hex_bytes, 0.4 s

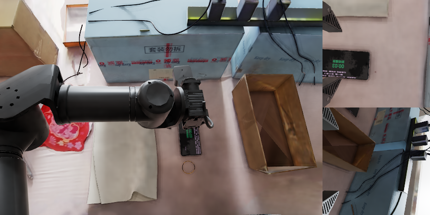R 480 486 134, -35 58 74, 91 1 42, 108. L 74 699 210, -3 100 0, 99 3 11, 86. Camera 762, 0 93 36, 100 0 0

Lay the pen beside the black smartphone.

8008008008008008000007AD55A7E57FE7F874F458
